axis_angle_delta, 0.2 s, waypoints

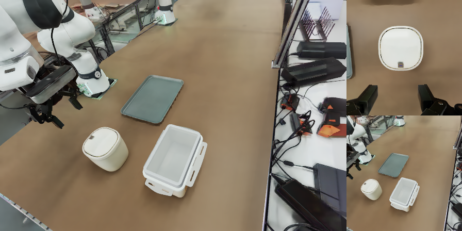R 338 -364 255, 0 1 -100, 0 -100 -1, 64. Camera 843 -535 645, -34 56 -76, 91 41 -11

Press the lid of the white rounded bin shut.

done
